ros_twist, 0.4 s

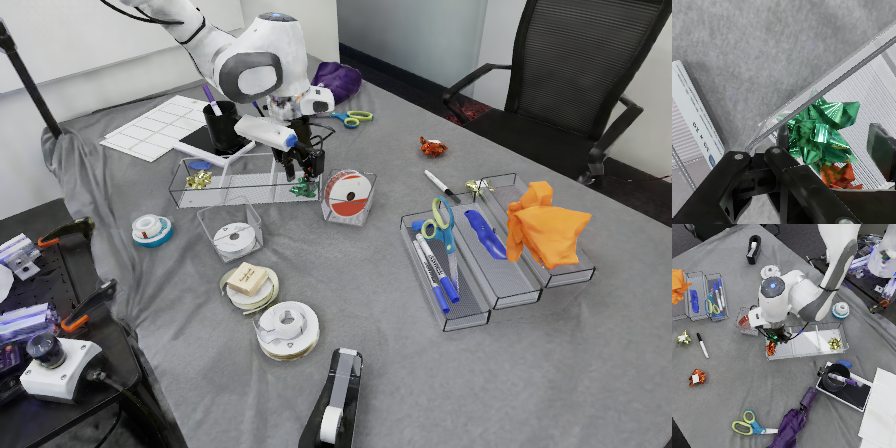R 628 -60 34, -1 -4 -100, -26 97 -4, 59. Camera 259 -752 602, 41 62 -67, 80 -59 -6

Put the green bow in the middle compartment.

twist: {linear: {x: -0.005, y: 0.001, z: -0.020}, angular: {x: 0.01, y: -0.01, z: 0.01}}
gripper: {position: 0.060}
